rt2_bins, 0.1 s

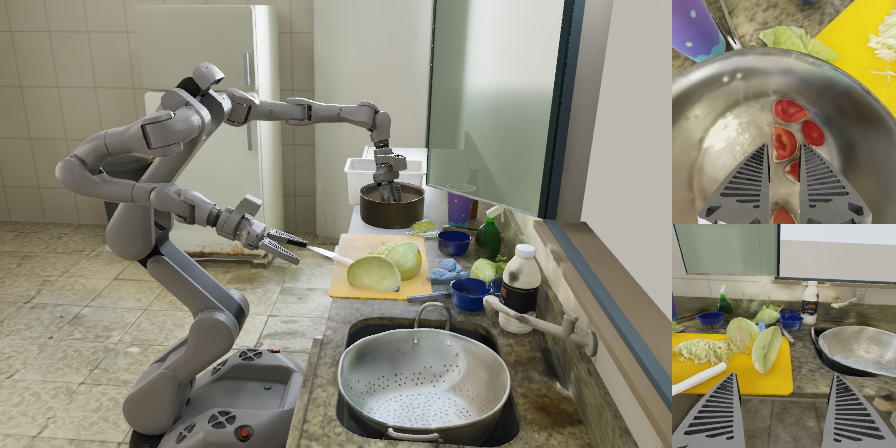R 340 -265 283, 93 -1 -37, 0 -100 3, 119. L 592 349 206, 21 -19 -96, -68 -73 0, 42. Camera 604 -1763 920, -10 93 -34, 99 11 0

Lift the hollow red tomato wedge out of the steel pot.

0 128 128 128 128 128 128 2 129 128 126 128 128 128 165
